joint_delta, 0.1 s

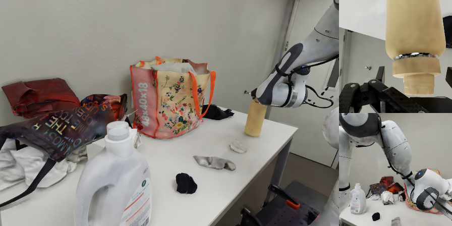R joints -48 10 6 -142 3 209 -4, 485 -454 232, 61 -56 -56, 69 73 1, 88. Camera 31 576 450, 74 -59 -32, -61 -79 6

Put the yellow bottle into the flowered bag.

R508524496521507505484501
